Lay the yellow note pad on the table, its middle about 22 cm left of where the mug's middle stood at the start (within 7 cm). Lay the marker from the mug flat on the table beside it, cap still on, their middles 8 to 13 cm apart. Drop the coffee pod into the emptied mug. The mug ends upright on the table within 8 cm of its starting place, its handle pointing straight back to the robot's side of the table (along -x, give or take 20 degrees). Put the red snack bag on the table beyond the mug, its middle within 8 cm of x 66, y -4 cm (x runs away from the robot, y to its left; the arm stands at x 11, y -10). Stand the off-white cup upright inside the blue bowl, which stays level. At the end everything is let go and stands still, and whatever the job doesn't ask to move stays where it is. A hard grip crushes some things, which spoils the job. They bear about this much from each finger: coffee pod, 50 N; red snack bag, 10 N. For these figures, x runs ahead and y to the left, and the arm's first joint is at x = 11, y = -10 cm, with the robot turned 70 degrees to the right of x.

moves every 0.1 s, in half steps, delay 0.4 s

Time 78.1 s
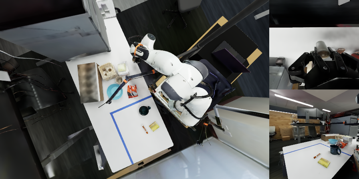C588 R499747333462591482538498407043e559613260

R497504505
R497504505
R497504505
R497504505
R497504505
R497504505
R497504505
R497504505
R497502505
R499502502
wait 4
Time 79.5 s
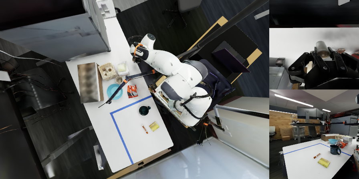C588 R499747333462591482538498407043e559613260

R501484496
R501468489
R503440481502498500490
R505416472
R509382454501498498490
R516360438
R520348425499500496490
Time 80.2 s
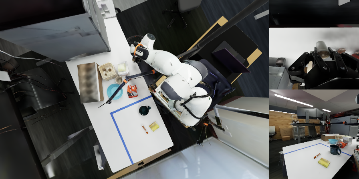C588 R499747334462591483538498407043e559613260

R525344418499500496490
R528346413499500496490
R527352411499500496490
R529356408499500496490
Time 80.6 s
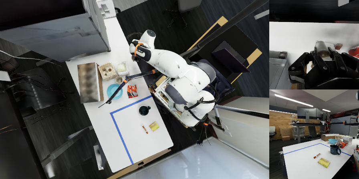C588 R498733333464592484539500408043e564606255

R529360408499498496490
R528362406
R528364406499498496490
R528366404501498496490
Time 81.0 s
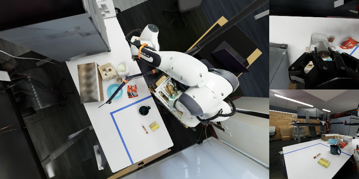C588 R499710326466593485540500408043e574594244

R528370404
R524386407501498498490
R523402410501498498490
R521418412501498496490
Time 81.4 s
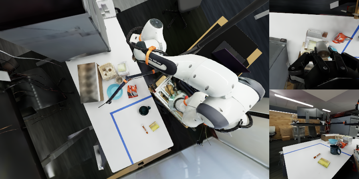C588 R501689317469594486542500409043e587587235

R520426415501496496490
R519432413501496496490
R519434411503496495490
R521444404502496493490
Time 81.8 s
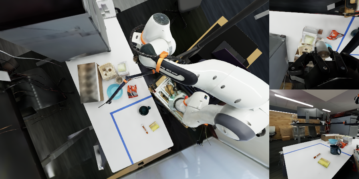C588 R503671307472595487542501409043e600583228

R524452397504494493490
R526472390504494491490
R527490386504494491490
R527512386504494491490
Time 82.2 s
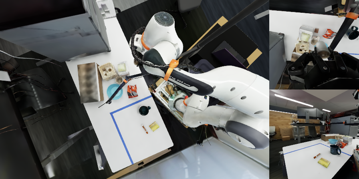C588 R505660297475596489544501410043e608582223

R528526388506492492490
R531538391506494492490
R529546394504494493490
R528552398505494495490
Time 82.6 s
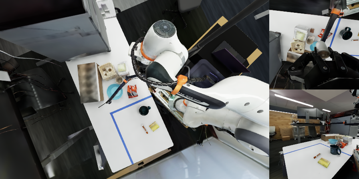C588 R507654284481598490547501412043e615583218

R525556403505494497490
R522560408506496499490
R521564412506496499490
R520566415506496500490
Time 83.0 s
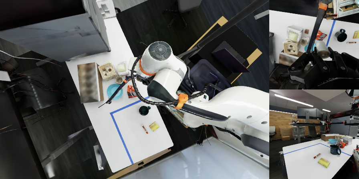C588 R509659270487599492550499413043e621583214

R520568417506496500490
R519570419506496500490
R519572421507496502490
R520574423507498502490
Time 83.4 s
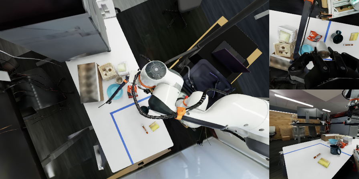C588 R512667258492599493552498414043e625584212

R520576425505498503490
R521576427505498503490
R519576427503498503490
R516578426503498503490
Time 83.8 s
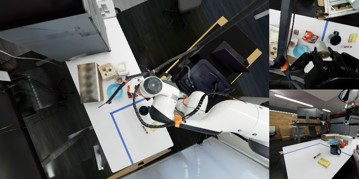C588 R514677247495600495553498415043e628585210

R516576426
R516578426500498502490
R514580424
R512582425499500502490
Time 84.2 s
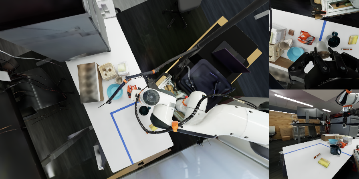C588 R516688237497600497555499416043e628585210

R512586423499500502490
R512586423498500500490
R512586425
R512586425496500501490
